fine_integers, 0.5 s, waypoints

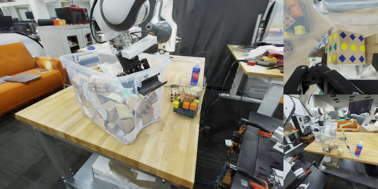R 570 107 177, -32 -21 -92, 9 96 -25, 75. Camera 241 499 433, 56 -66 -49, -77 -64 -2
56968,10744,17683,-1834,-27989,3380,7522

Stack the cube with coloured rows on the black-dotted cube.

56163,10046,15775,-1954,-28101,3373,7552
